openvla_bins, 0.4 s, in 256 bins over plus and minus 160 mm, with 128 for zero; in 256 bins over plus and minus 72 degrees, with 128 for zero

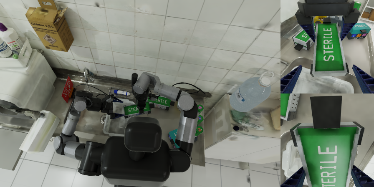R -8 106 1169, -1 58 82, 18 80 -57, 80. L -119 100 1137, 90 14 41, 14 80 -58, 102. Camera 1239, 1 -47 -88

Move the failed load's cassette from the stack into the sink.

126 127 127 127 130 131 148 128 128 128 128 128 128 255
